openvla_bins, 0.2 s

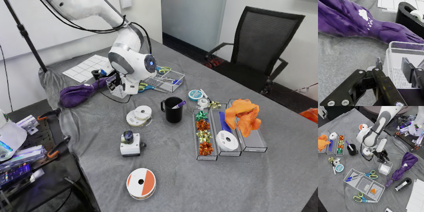R -246 -118 919, -63 12 77, 50 -69 52, 37. Camera 621, -5 -73 -68

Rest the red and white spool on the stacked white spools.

128 128 128 127 128 128 104
